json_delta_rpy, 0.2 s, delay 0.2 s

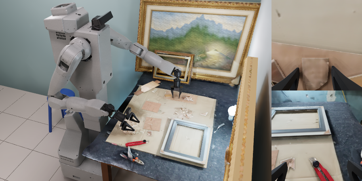R 454 -250 140, 94 -2 -35, -2 -100 -1, 89. L 610 343 16, 9 -34 -94, -98 -19 -3, 49. Camera 894 -1448 1301, -28 77 -56, 94 34 0

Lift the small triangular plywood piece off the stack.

{"right": {"position": {"x": 3.7, "y": 4.5, "z": -1.5}, "rotation": {"roll": -1.1, "pitch": 1.0, "yaw": 5.8}, "grip": 0.47}, "left": {"position": {"x": -4.5, "y": -1.5, "z": 22.4}, "rotation": {"roll": 0.2, "pitch": -1.1, "yaw": -1.0}, "grip": 0.55}}
